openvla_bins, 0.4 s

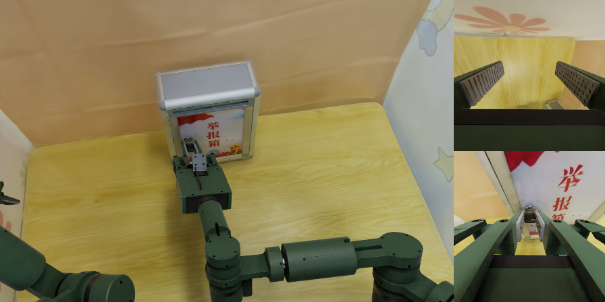R -85 -6 934, -23 -48 85, 97 -8 22, 20. L -423 151 818, -2 21 98, -14 -97 21, 85. Camera 953, 0 -50 -87

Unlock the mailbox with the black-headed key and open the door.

128 128 129 118 81 156 58 128 128 128 128 128 128 255
